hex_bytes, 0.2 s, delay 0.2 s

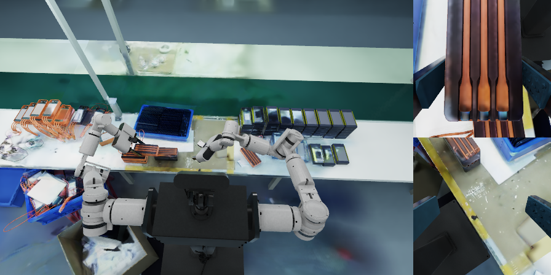R -39 1140 587, -41 86 30, 57 -1 82, 94. L -402 1238 654, 54 84 -10, -14 -3 -99, 67. Camera 1349, 0 86 51, 100 0 0

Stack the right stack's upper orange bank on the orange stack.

8008008008008008000077918287BA7F47EB7EFB77
